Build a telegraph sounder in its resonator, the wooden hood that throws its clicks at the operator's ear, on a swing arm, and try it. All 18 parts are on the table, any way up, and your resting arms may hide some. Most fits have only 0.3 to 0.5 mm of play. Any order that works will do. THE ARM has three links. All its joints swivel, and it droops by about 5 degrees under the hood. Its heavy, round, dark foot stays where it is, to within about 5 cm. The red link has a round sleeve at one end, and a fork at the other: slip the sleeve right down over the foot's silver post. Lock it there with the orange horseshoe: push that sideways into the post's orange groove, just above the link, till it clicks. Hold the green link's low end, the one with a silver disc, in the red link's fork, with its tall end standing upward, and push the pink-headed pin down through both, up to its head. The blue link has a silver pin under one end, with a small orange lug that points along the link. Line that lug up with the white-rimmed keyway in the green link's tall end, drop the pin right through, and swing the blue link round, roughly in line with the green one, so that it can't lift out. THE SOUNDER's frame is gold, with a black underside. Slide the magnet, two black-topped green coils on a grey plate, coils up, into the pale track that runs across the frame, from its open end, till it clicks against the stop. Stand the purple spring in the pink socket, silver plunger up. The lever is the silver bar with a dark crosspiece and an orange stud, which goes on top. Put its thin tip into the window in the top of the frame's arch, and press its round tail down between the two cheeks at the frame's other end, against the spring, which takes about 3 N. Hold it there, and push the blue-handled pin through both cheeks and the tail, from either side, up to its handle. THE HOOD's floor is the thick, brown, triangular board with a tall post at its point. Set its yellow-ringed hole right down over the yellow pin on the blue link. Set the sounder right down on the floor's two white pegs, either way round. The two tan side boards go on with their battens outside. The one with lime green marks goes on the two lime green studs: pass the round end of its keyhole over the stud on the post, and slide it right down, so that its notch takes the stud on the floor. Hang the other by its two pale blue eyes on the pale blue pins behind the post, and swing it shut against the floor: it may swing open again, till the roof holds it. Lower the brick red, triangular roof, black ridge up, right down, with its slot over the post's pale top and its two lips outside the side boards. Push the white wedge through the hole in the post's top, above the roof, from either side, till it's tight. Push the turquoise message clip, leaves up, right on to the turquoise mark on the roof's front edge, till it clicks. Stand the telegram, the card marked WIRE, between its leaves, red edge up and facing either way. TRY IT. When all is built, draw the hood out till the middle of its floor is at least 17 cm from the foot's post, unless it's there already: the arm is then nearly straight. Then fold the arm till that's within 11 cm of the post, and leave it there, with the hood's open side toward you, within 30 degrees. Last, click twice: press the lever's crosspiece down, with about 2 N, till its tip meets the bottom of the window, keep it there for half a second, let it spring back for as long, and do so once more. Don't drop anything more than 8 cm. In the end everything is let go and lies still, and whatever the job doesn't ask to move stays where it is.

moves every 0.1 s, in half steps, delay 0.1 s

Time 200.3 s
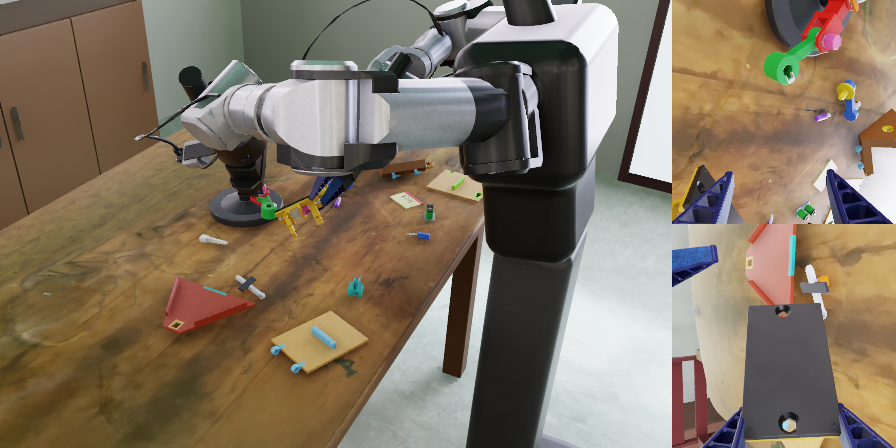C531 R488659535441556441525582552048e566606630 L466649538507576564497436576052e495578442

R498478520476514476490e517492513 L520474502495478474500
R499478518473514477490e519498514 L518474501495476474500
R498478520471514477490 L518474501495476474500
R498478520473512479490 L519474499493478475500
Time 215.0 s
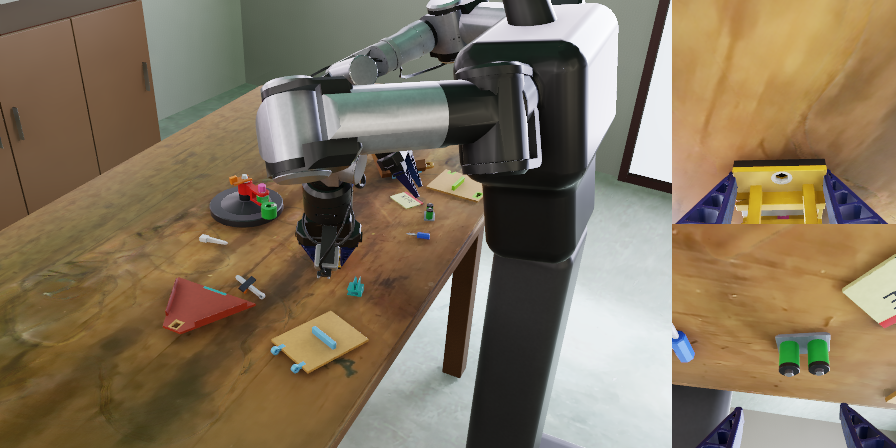C531 R544681586547587488520503598053e559602626 L496696537501597525400499506048e486592462

R509510505506488495500e481484486
R508508507505490497500e483478489
R502506507504496499500
hold
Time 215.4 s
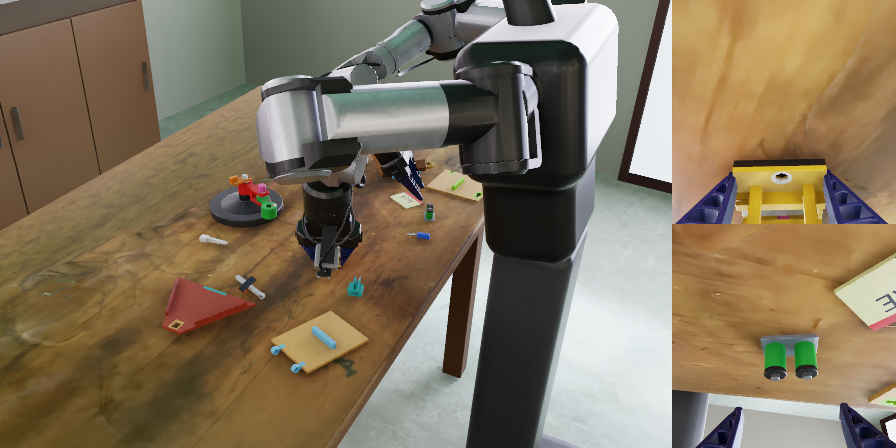C531 R546683587550586493514500599053e557601624 L496696537501597525400499506048e486592462

hold
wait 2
R507516498
R515528498
R517526499
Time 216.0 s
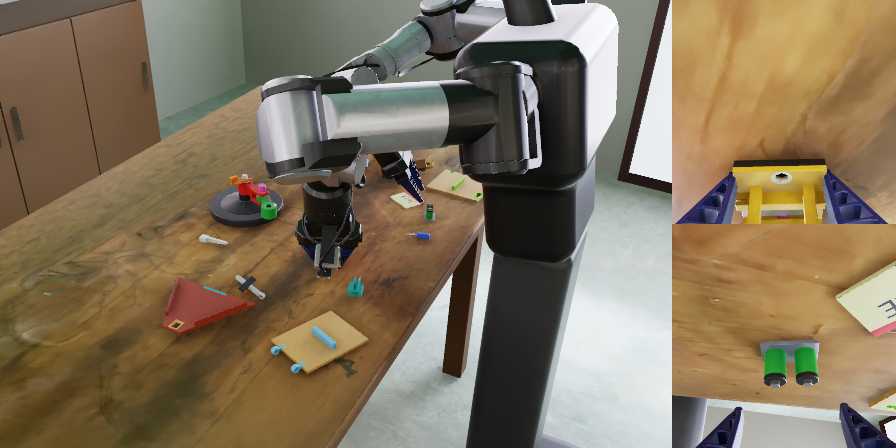C531 R547686586549587493513500599053e557601624 L496696537501597525400499506048e486592462

R513520498
R511518499e500496500
R513518500e498494499
R508512502
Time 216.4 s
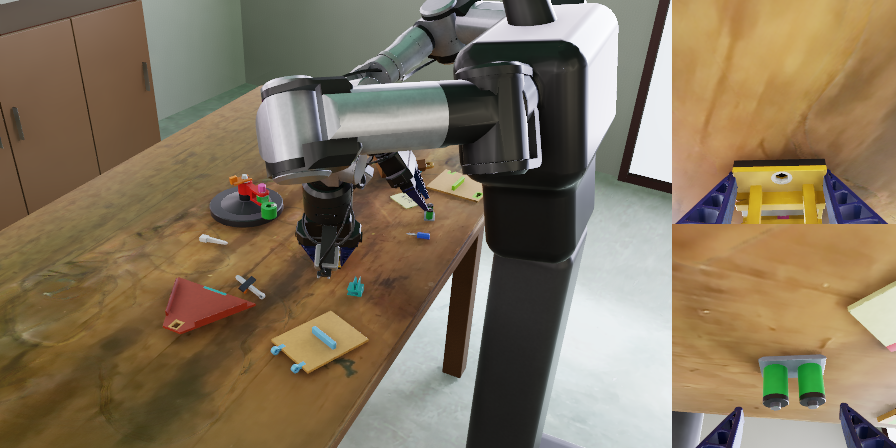C531 R549690586550587493514500599053e557603624 L496696537501597525400499506048e486592462

R508512500
R509512498
R511514499
R506512500
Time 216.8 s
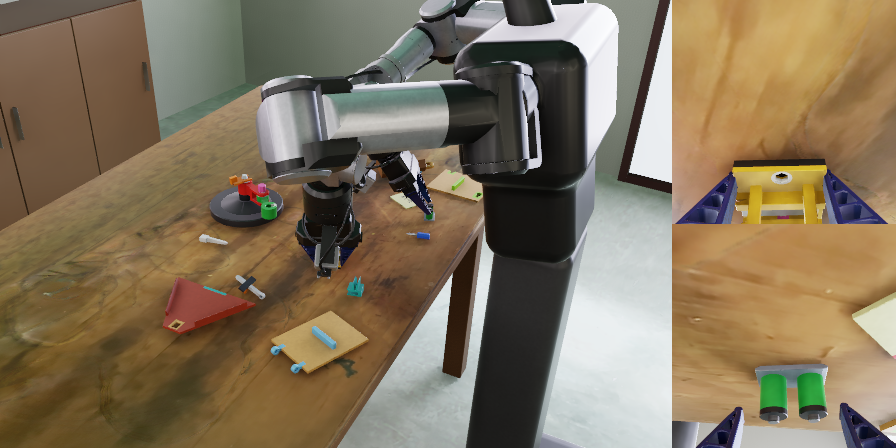C531 R551692586549587493513500599053e557603624 L496696537501597525400499506048e486592462

R504506501
hold
R502502501500500500460
R502502501500500500460
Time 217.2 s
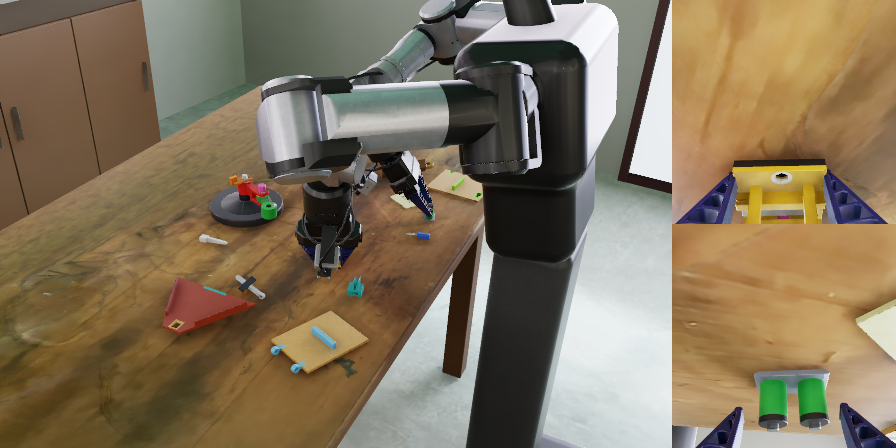C531 R551692586550587493513500599039e558603624 L496696537501597525400499506048e486592462

R502502501500500500461
R502502501500500500466
R502502501500500500466
R502502501500500500466
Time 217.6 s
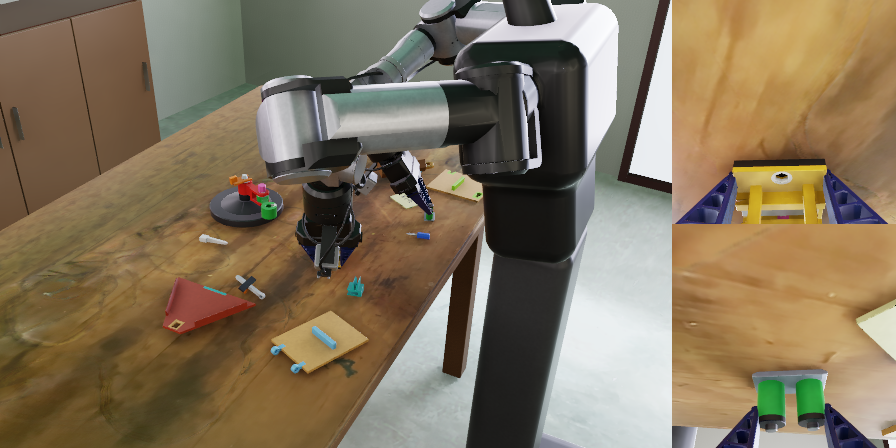C531 R551692586550587493513500599036e558603624 L496696537501597525400499506048e486592462

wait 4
R500478500
R500456500
R482460484501512504490
R469476470504522507490
R465490463504530507490
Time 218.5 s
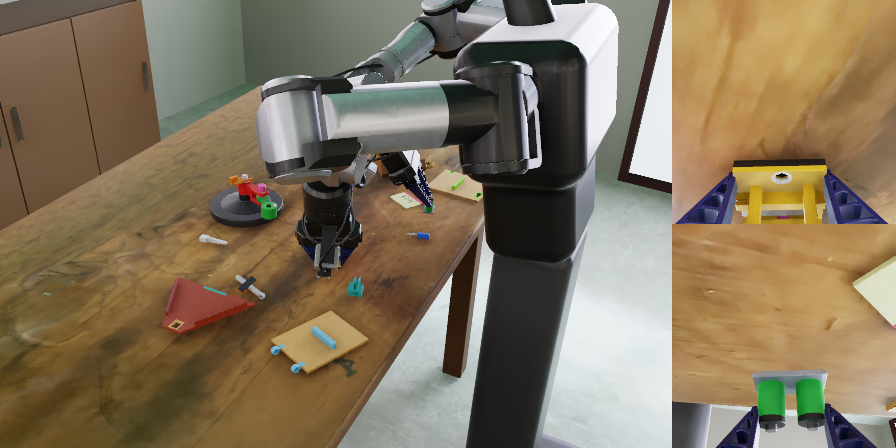C531 R549686583547588490522499598036e558600625 L496696537501597525400499506048e486592462

R463498462504534507490
R465502463504536507490
R465502463504536507490
R467500463502534507490
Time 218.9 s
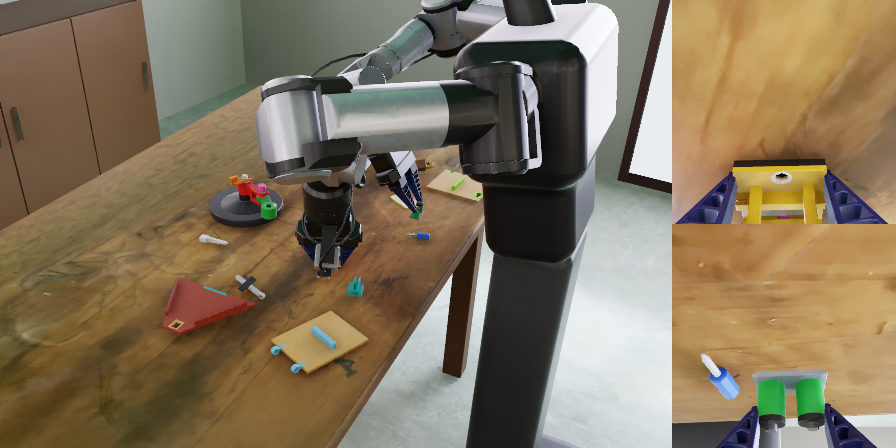C531 R541686575539591482547497588036e558600625 L496696537501597525400499506048e486592462

R468500461500534506490
R468502461499536504490
R467502463499536504490
R467502465499536504490
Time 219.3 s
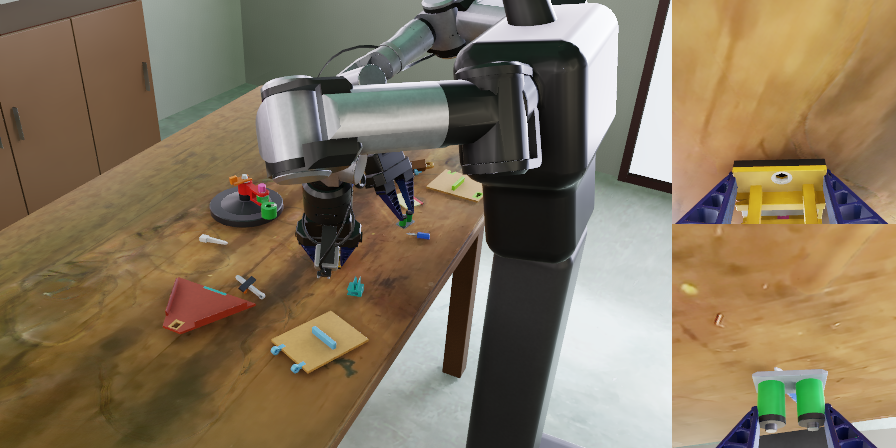C531 R534687567529592473569499572036e558600625 L496696537501597525400499506048e486592462

R467500463499536504490
R467502465498536501490
R467500463498536501490e506518502
R467502463496536501490e508520502
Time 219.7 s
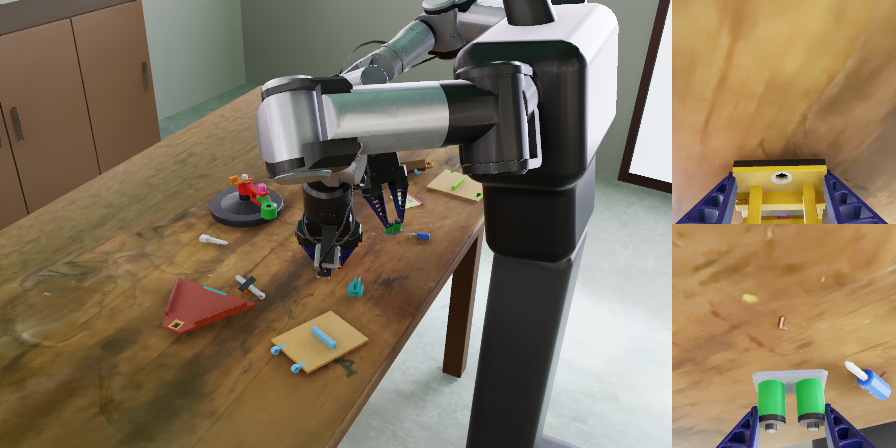C531 R527688560520592466586500550036e558601625 L496696537501597525400499506048e486592462

R468500459494536500490
R469502464494536500490
R470500462494534500490
R470502462492534498490
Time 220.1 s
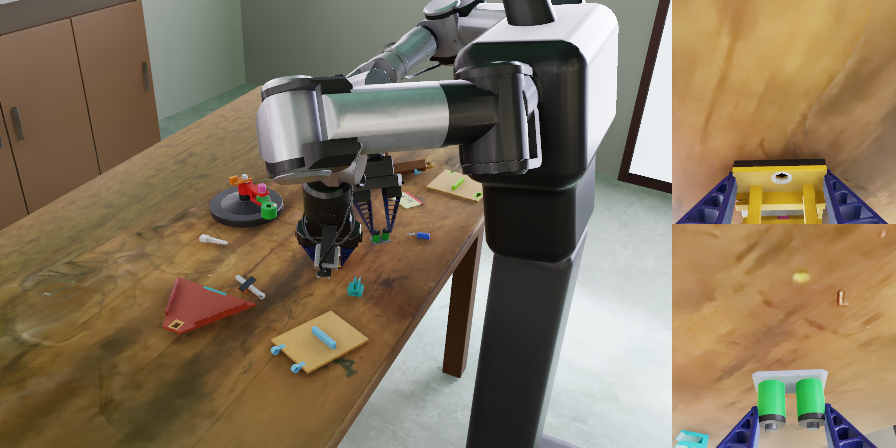C531 R521688552509590458597502525036e559604625 L496696537501597525400499506048e486592462

R468502461492534498490
R482502478496520499490
R487500481496516499490
R482502478494522498490
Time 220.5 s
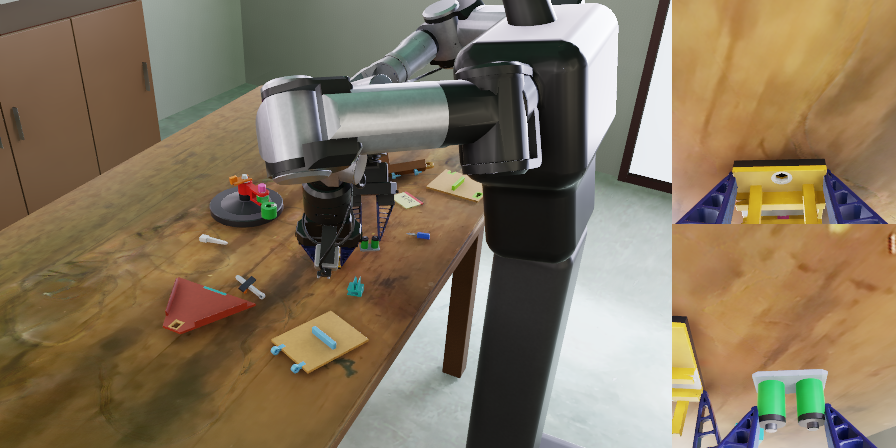C531 R515688547502589454600501506036e559606625 L496696537501597525400499506048e486592462

R484502476492520498490
R492502485496510499490
R492504493498504499490
R487504494e498514493
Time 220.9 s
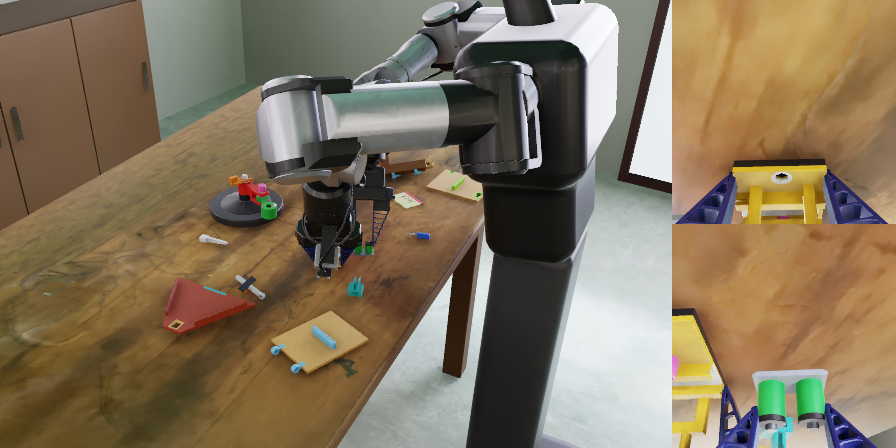C531 R513689543498587451600500496036e559607624 L496696537501597525400499506048e486592462

R485504495500504500490
R485502495
R487504496498502499490
R485504495
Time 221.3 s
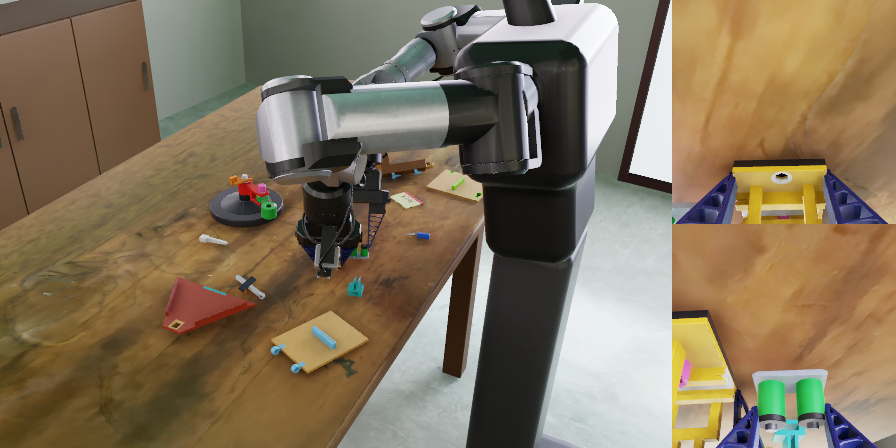C531 R510690542497587450600500495036e558609623 L496696537501597525400499506048e486592462

R490502499500502500490
R496498499
hold
hold
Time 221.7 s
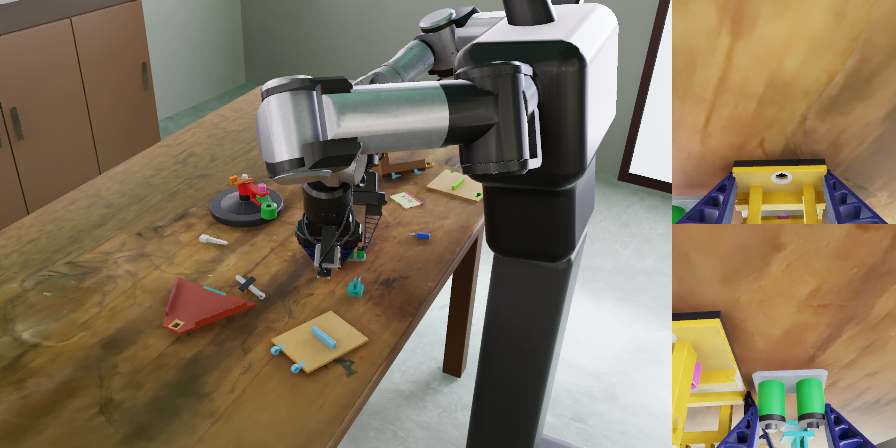C531 R509691542497587450600500494036e558610622 L496696537501597525400499506048e486592462

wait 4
R493500502
R487500502
R489498501
R490498499
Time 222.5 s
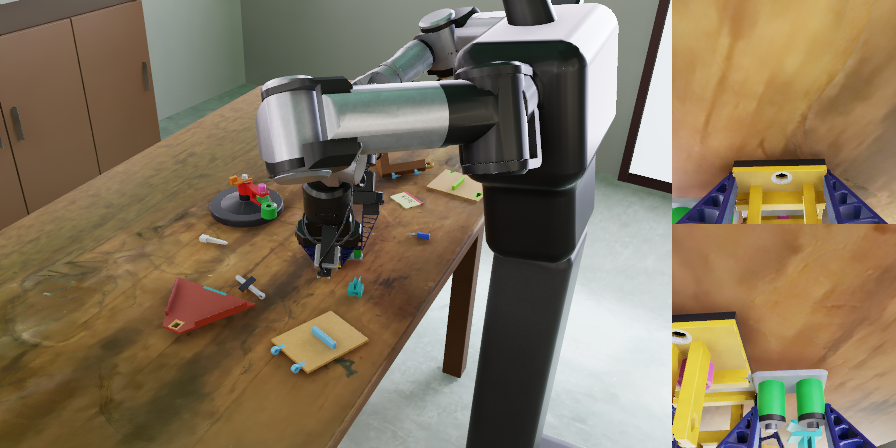C531 R507690543496587450600500493036e557610621 L496696537501597525400499506048e486592462

R488500498
R490500499
R489500501
R489500501
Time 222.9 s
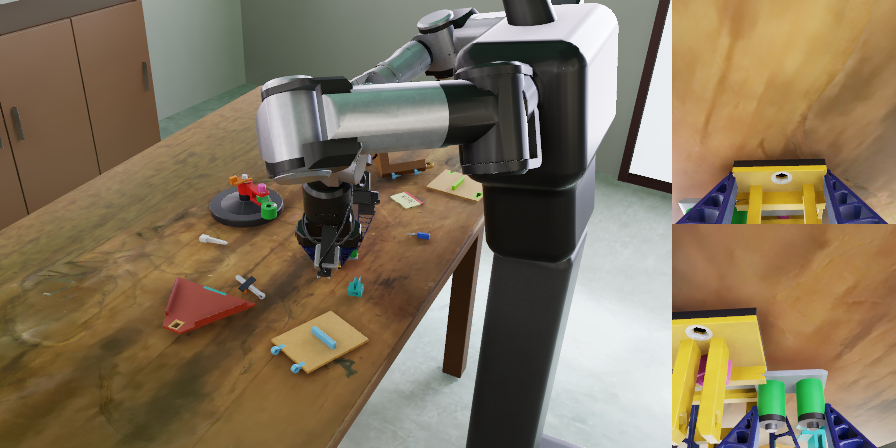C531 R505690543497587450600500494036e556610620 L496696537501597525400499506048e486592462

R492500500
R490500499
R487500500
R490500499
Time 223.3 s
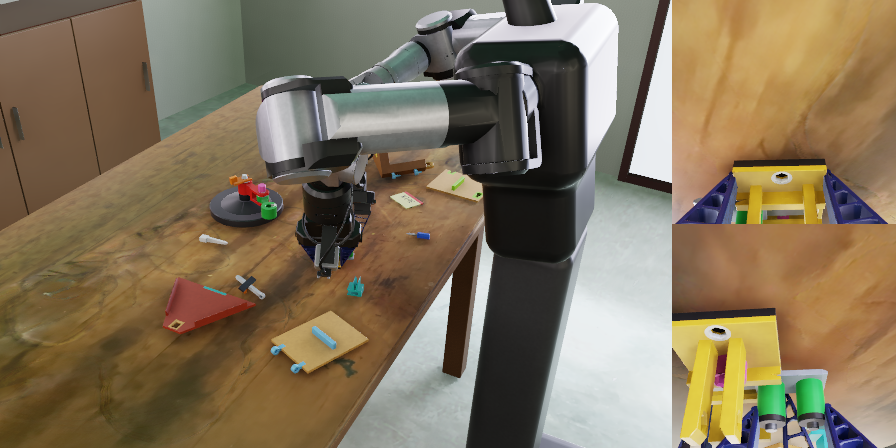C531 R502690543496587450600500494036e555610619 L496696537501597525400499506048e486592462

R490500499
R489500501
R492498500
R490500499
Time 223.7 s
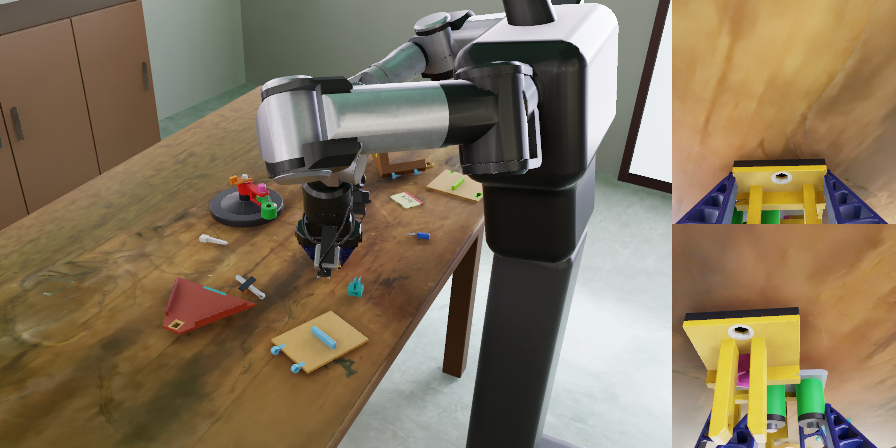C531 R501690543497587450600500494036e554611617 L496696537501597525400499506048e486592462

R485500500
R490498499
R492498500
R487500500
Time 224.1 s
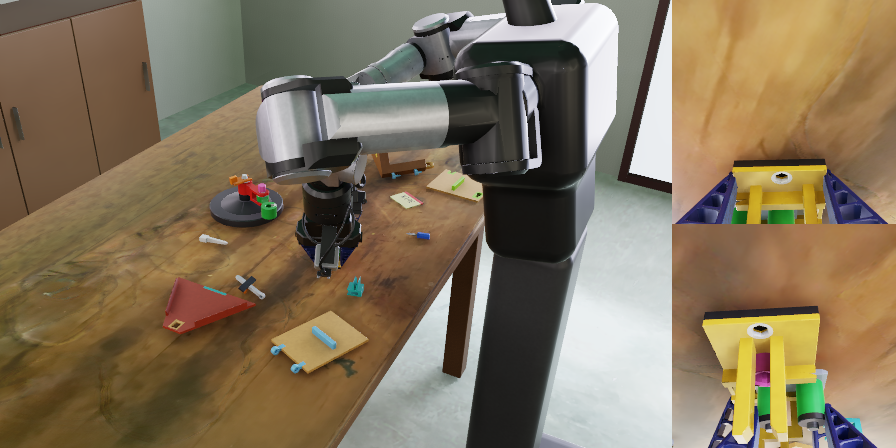C531 R499690543497587451600500494036e553611616 L496696537501597525400499506048e486592462

R487500500
R490498499
R488498498
R490498499
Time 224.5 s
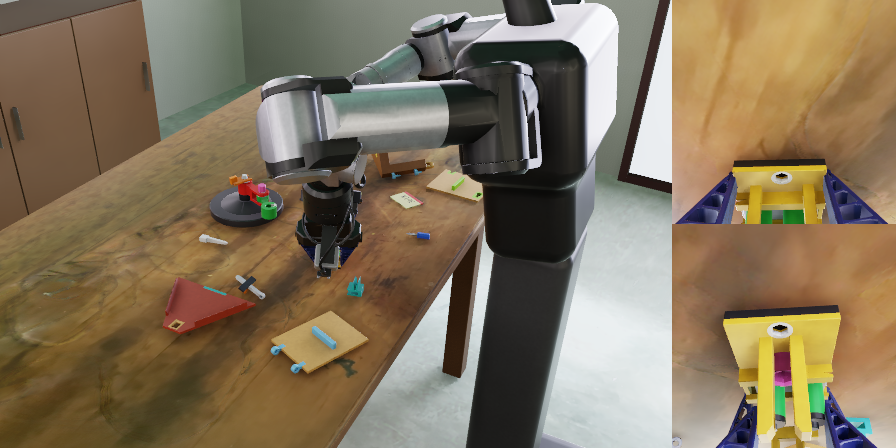C531 R496690543497587451600500494036e552611614 L496696537501597525400499506048e486592462

R494498500
R492498500
R490498499
R490498499
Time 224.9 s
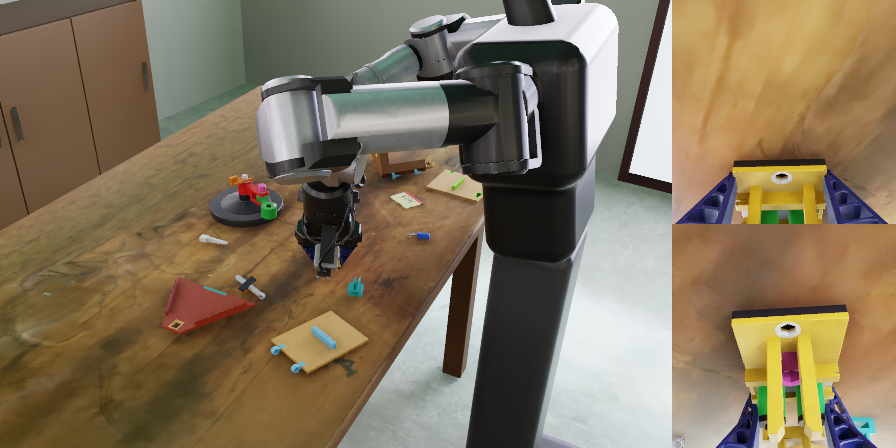C531 R495690543498587451600500494036e551611613 L496696537500597525400499506048e486592462

R492498500
R492498500 L504500499
R492498500 L504500499
R494498500 L504500499
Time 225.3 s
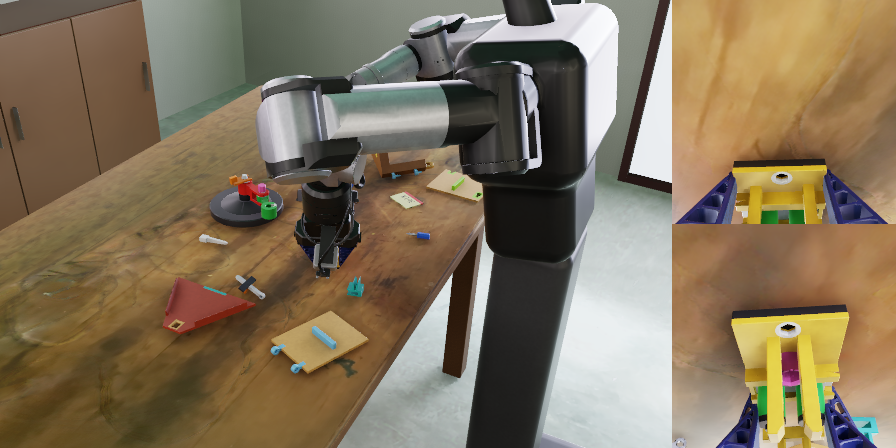C531 R495690543498587451600499494036e551611613 L495696537500597525400498506048e486592462

R494498500 L506500500
R494498500 L506500500
R494498500 L506500500
R494498500 L506500500
R496498499 L502500501
R498498499 L499500502500500500490
R498498499501500502514 L499500502500500500514
R500498500499500502513 L502500501500500500506
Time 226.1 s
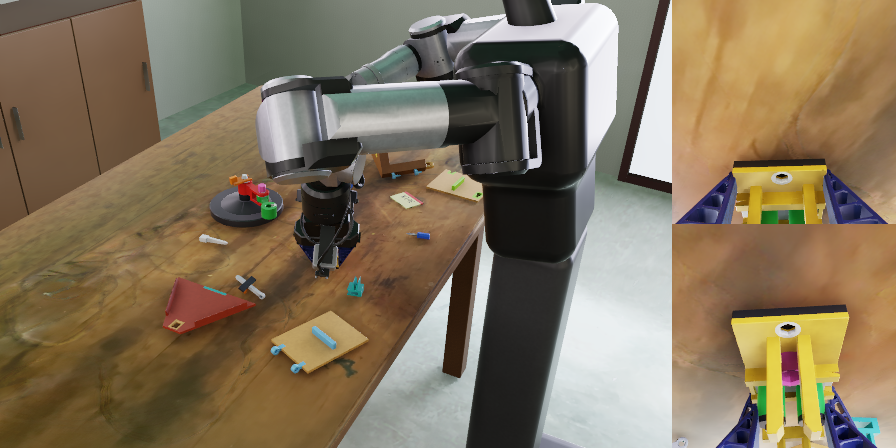C531 R495690543497587451600501494036e551611613 L495696537500597525400498506049e486592462

R501498498500500500510
R504502499
R506502500
R506502500
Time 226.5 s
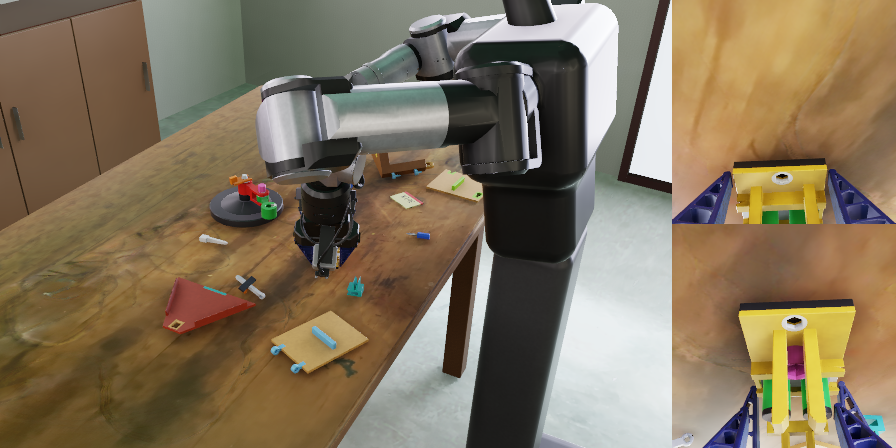C531 R494690543496587451600501494047e551611613 L495696537500597525400498506054e486592462

R504502499
R503484511 L501482496
R501464523 L503462490
R499460546504502501500 L491456481
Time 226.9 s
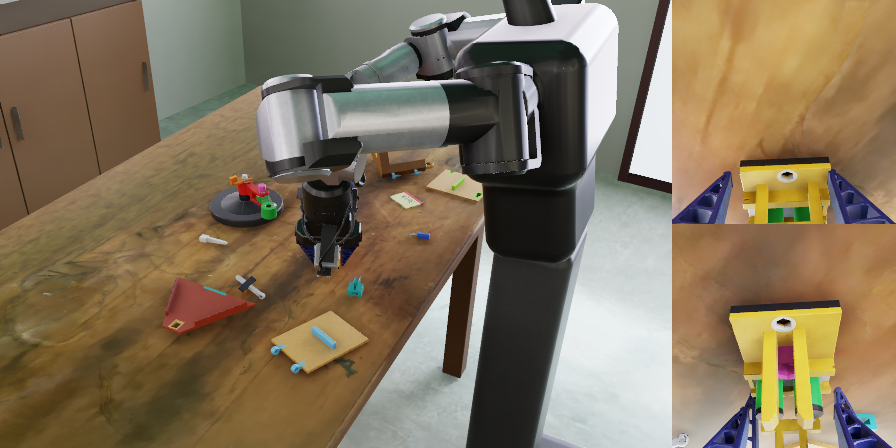C531 R495687546497587451600500494047e552609615 L496693535500597524400499505054e486590460

R503468559508502500500 L481460472
R503482538506502500500 L482476482
R503492538511502499494 L480490477
R506500558520504497494 L472496462
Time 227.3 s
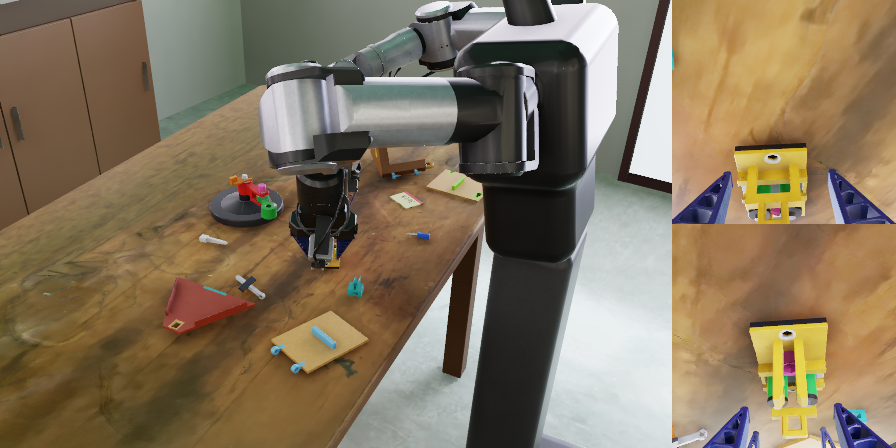C531 R496683555497590456600500492045e554604620 L493688530500597525400499507054e488585454

R506502573522506496500 L464498452
R507502569522504496495 L479500473e512502472
R506504573521506498495 L492500493e503508488
R507502569521506498500e511490514 L497498503
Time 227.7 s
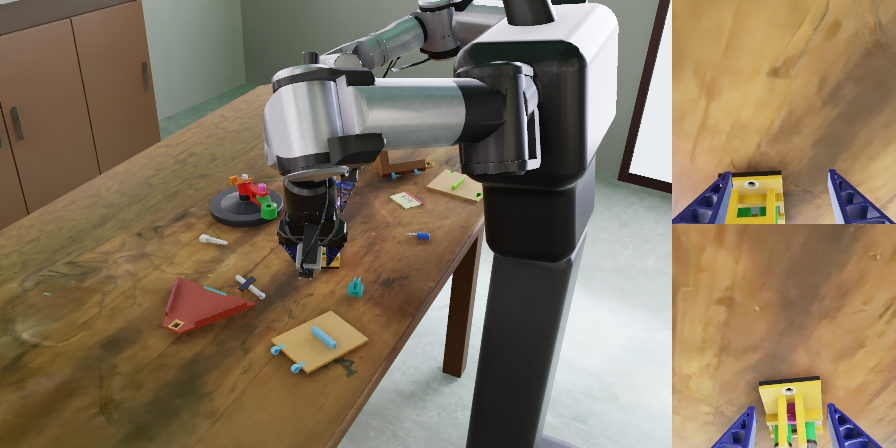C531 R497683570497596471599499488038e555599622 L489688524500597525400499506054e491584449

R508502571522506496494e509492511
R506500564520506497495
R505502566519504499500
R505502541513502500500
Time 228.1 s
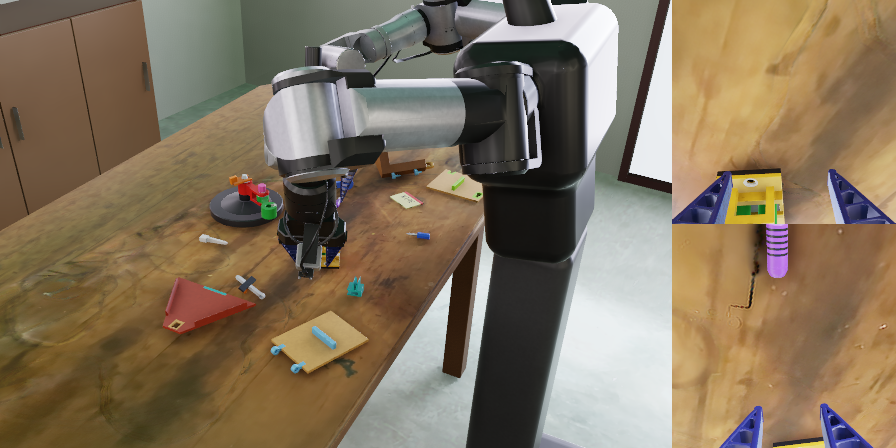C531 R498684584498599486599499484033e556597624 L489688524500597525400498506054e491584448

R503500532511504499495
R503500532511502499495
R502500534511502499500
R502500528508502500500
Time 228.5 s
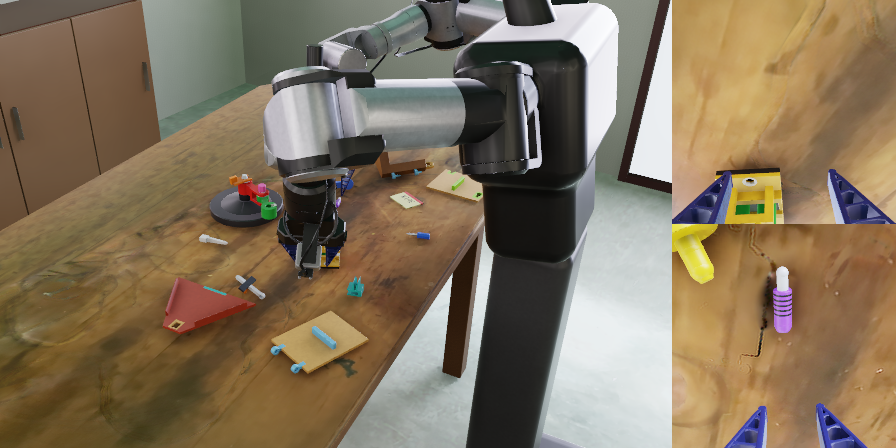C531 R499684591499600494598500482028e557595625 L488688524500597525400498506054e491584448

R501500523506502500500
R501500517506502500500
R499500516506502500500
R502500515
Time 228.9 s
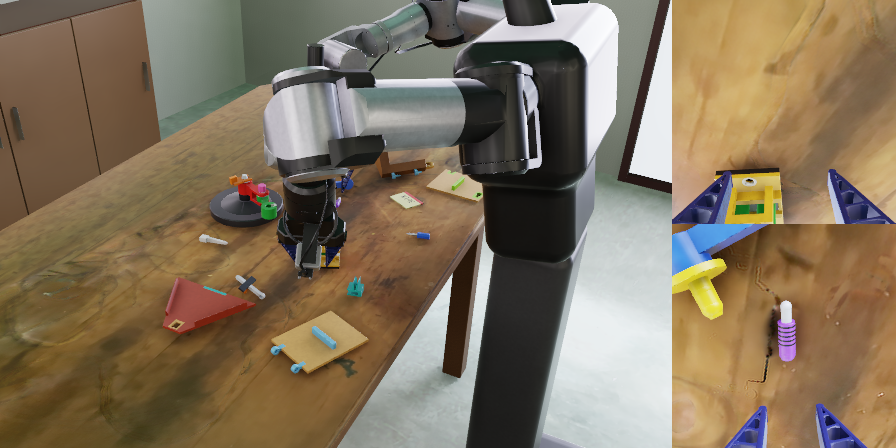C531 R500685594499600498598500480028e557594626 L488688524500597525400498506054e491584448

R501500517504502501500
R501500517506502502500
R500500508
hold
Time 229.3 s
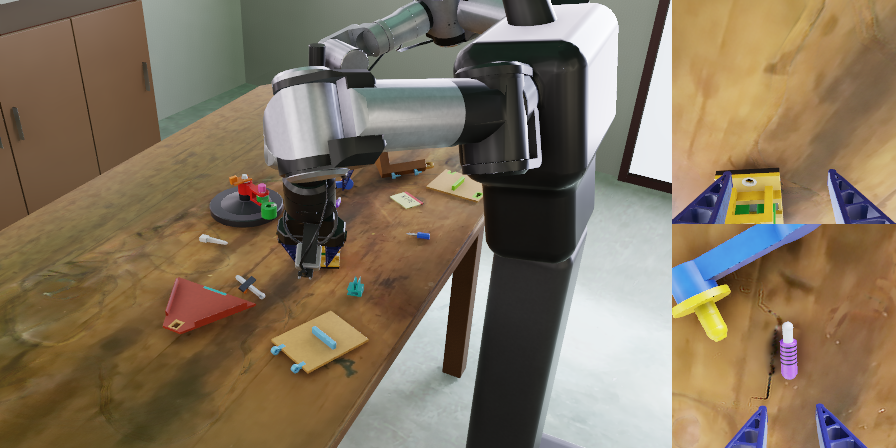C531 R500685597499600500598501479028e558594626 L488688524500597525400498506054e491584448

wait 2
R499516502501500498500
R499532502
R502532501
R504526501
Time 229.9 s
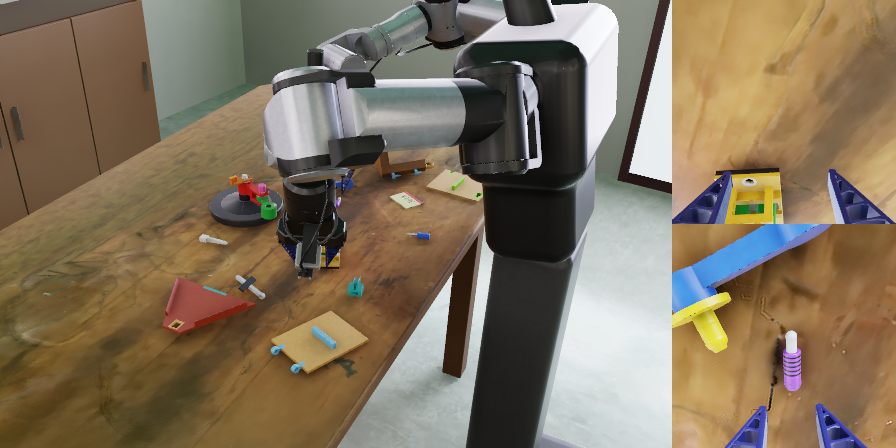C531 R500689598500600501598500479028e557596625 L488688524500597525400498506054e491584448

R500522500498500499500
R502522499
R502516499
R502516499
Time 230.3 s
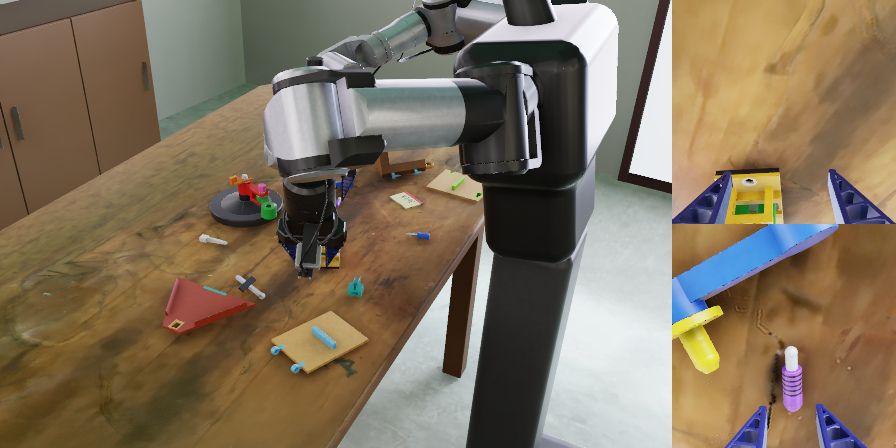C531 R500692598500600500598500479028e557598624 L488688524500597525400498506054e491584448

R501516498
R501518498
R501514498
R500508500
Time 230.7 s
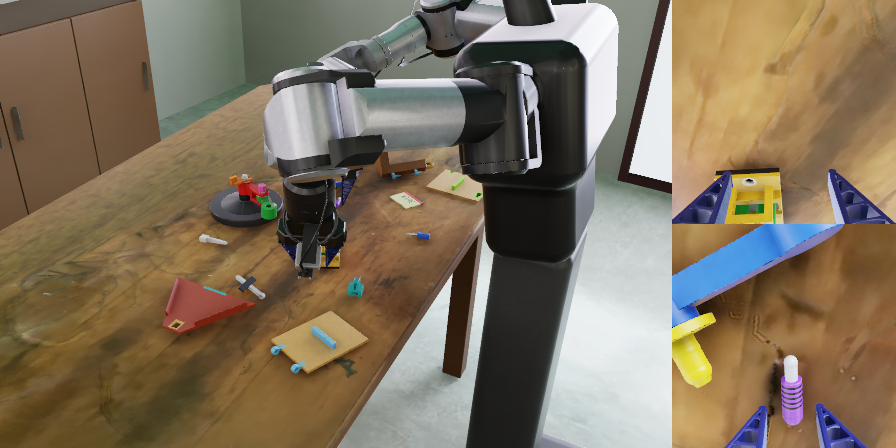C531 R500695598500600500598500479028e557599624 L488688524500597525400498506054e491584448

hold
R501502498500500500472
R501502498498498499472
R501502498498498499486
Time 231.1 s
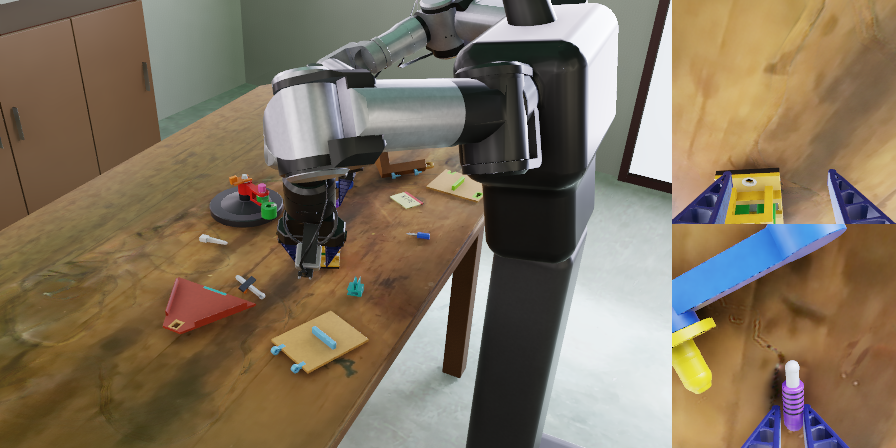C531 R500695598500600500598500480010e556600624 L488688524500597525400498506054e491584448

R501502498500502500491
R501502498500500500491
R502502499500498500491
hold
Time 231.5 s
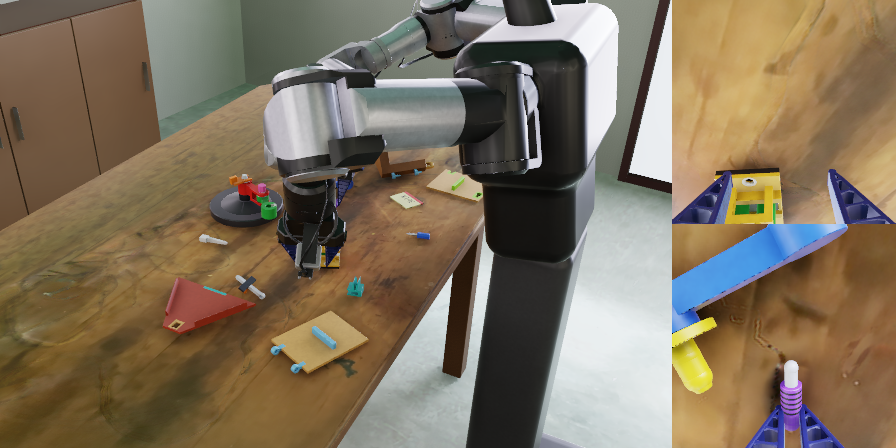C531 R500695598500600500598500479010e557600624 L488688524500597525400498506054e491584448

hold
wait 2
R502478499 L502492509504516501500
R502456499 L504484520507530504500
R495450494498490501491 L500478527510532507500
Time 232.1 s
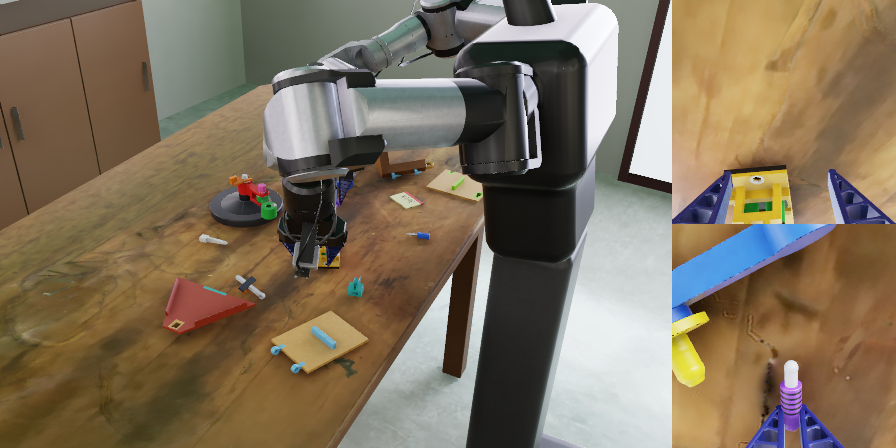C531 R501692598500600500598500479010e557598625 L489687526502596527402497517054e491584448

R495458488494480505491 L502478528510532507500
R498470487493472508491 L501478525510532509494
R497478489493466510491 L503478526512534510494
R496484486493466510491 L503478526512532508495
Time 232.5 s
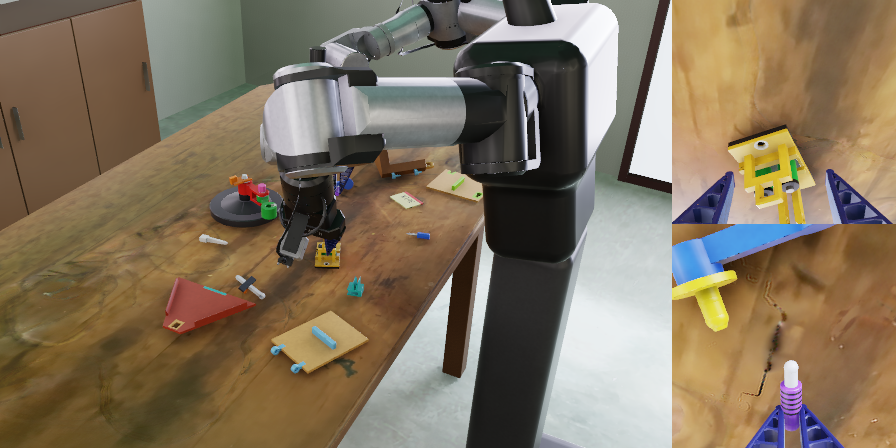C531 R500686595496600495600504499010e559595627 L490682531504594534410489541049e491583448

R498486487493466510491 L501478525512532510500
R498484487494466513491 L501476525511532512500
R498484487494468513491 L503478526512530510500
R498484487494466513491 L502478528512530510495
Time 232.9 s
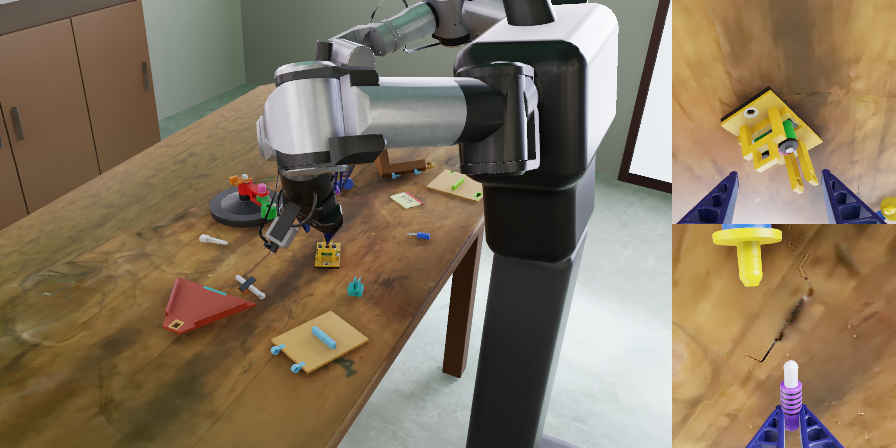C531 R500683592490599489596513524010e562595630 L491678536506591540423479561048e491582448

R498484487494466513491e517510511 L501478525511530512495
R498484487496466513491e517512511 L503478526513532512495
R499486489498466514491 L505478526513532512500e499512498
R499484489498468514491 L505480526512530514500e498512499
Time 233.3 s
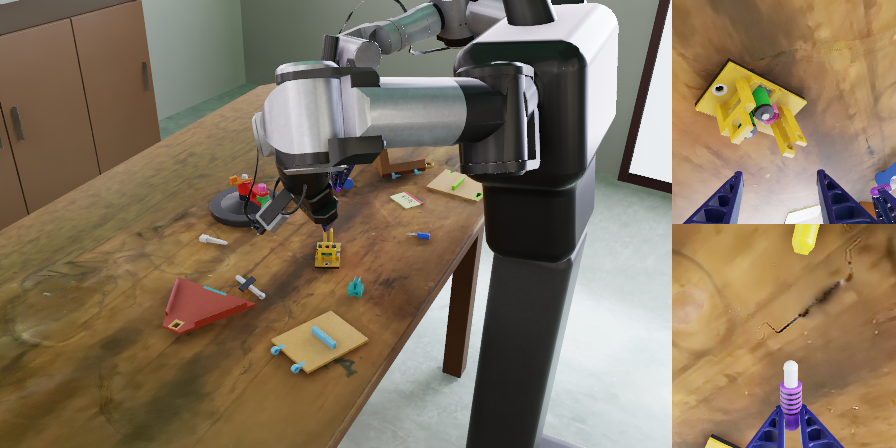C531 R500681590484597483585522548010e566596632 L491673541508588546442466574041e491582448

R497484489497468516491 L507480527513530512500
R498484487497466516491 L507480525513530512500
R500486487497468516491 L503480526512530514500
R498484487499468516491 L505480526512530514494
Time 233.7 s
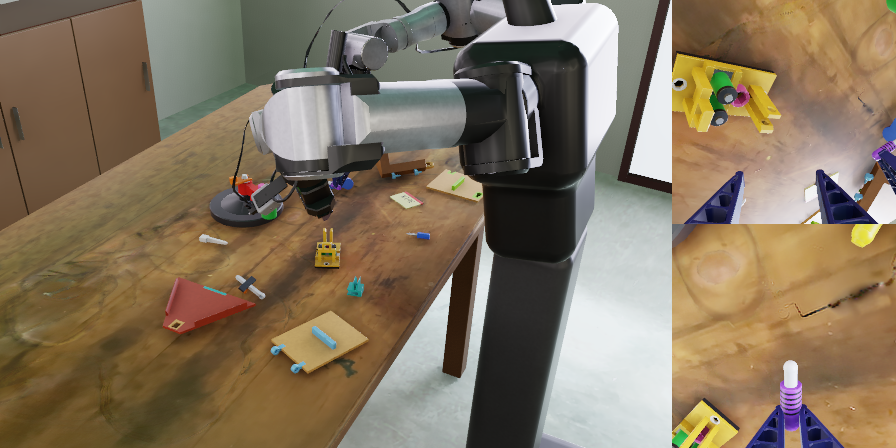C531 R499678587478595477568532566010e569596634 L492669546511585552465454582041e491584448

R497484489499468516491 L505480526512528514494
R497482489499468518491 L505480525514528517495
R499484489501470519491 L507478525514528517500
R498484487501468519491 L507480525514528517500
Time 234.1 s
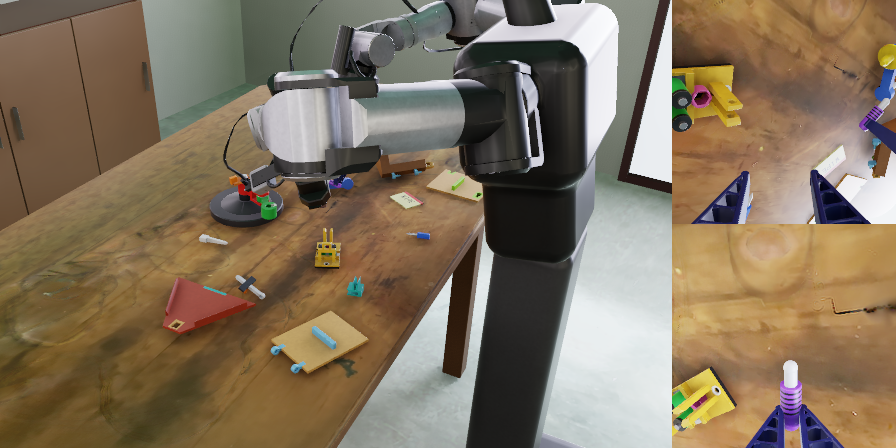C531 R499676584472592471546539580010e572596636 L493665550512581558489443582035e490584449

R498484487503468520491 L507480527514528517500
R497484489503470520491 L505480526514528517495
R499484489502470521491e519512508 L505478526514528517495
R499484489502470521491e521514508 L505480525515526519495
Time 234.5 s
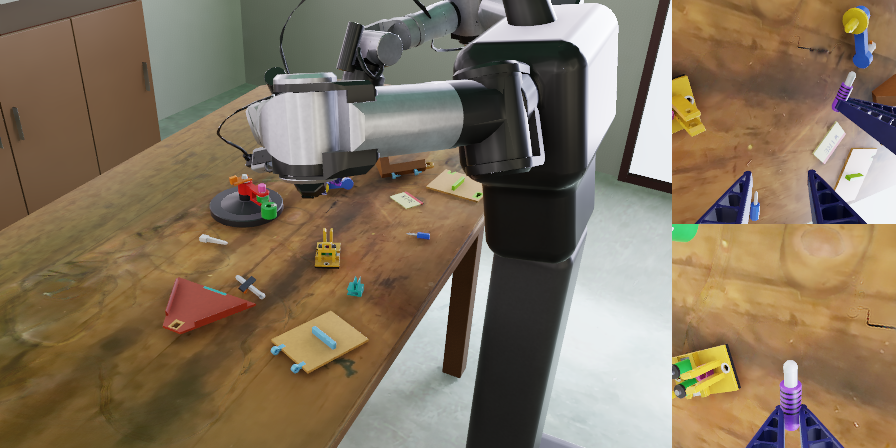C531 R499673582467588465519542589010e575597637 L494661556515576563514435575031e490585450

R498484487502470521491 L505480525515526519500
R497484489504472522491 L509480526515526519500
R498484491506472523491 L507478525515526519500
R499484489506472523491 L507480525515526519500e497520503
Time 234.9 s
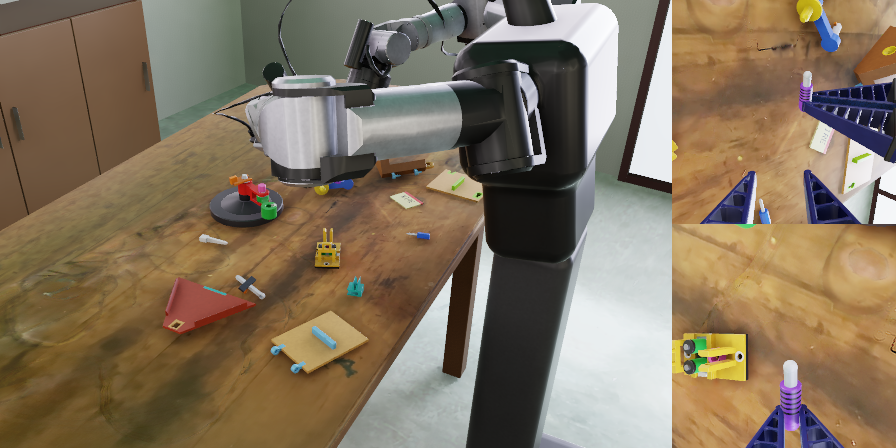C531 R499670579461583460493541591010e579598639 L495656561517571568538432562028e489587451

R497484489506472523491 L505480526515524519500e496522505
R497484489506472523491 L504488516509514511500
R497484489505474525491 L501496504
R498484491507474525491
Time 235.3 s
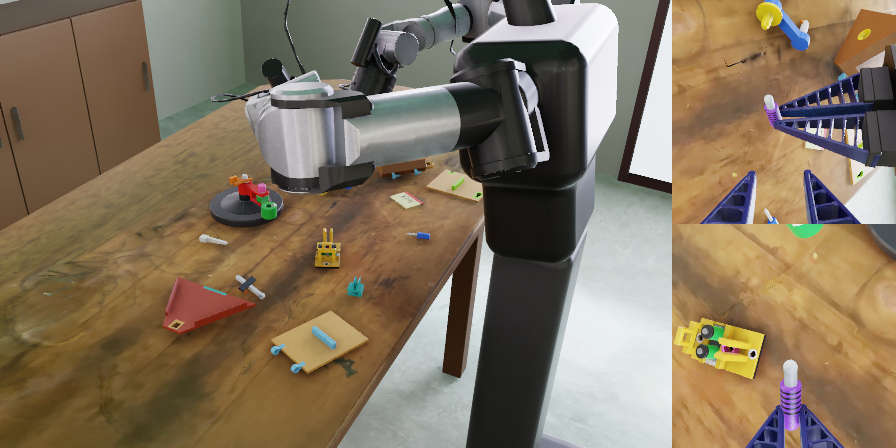C531 R499667576456578455468533588010e582599640 L495654564518568571550432553028e489590452

R499486489507474525491
R498484491505476525491
R500486492506478521491
R498490493506486516491
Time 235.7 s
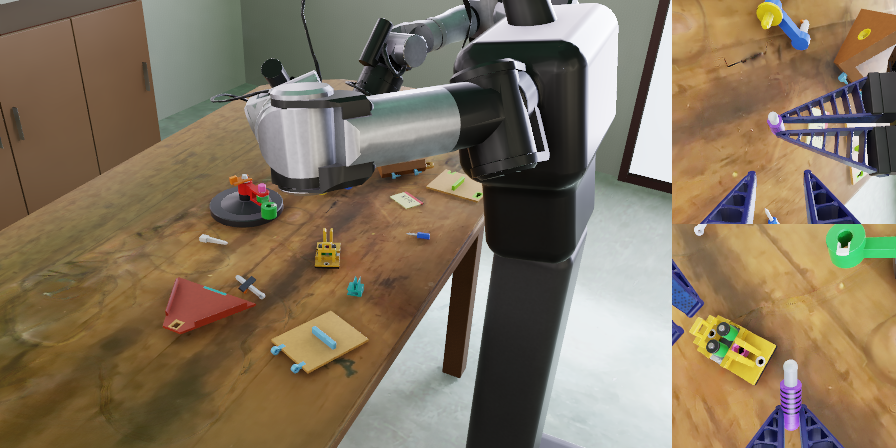C531 R499665574453572450447522582010e586600641 L495654564518568571550432553028e489590452

R498488493505486518491e512512502
R500488494506480521491
R497488495506484516491
R498494499502496507491
